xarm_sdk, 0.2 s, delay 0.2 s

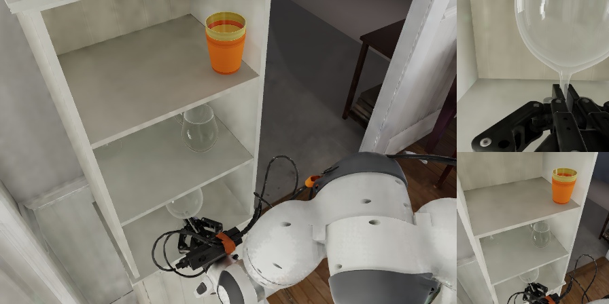R 619 156 76, 97 -26 -3, -26 -97 1, 9. Camera 146 513 981, 45 -50 -74, -74 -67 0
arm.set_servo_cartesian([618.6, 155.5, 76.4, 168.5, -88.3, -3.5])
arm.set_gripper_position(84)

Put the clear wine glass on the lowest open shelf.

arm.set_servo_cartesian([618.6, 155.5, 76.4, 171.1, -88.2, -6.1])
arm.set_gripper_position(496)
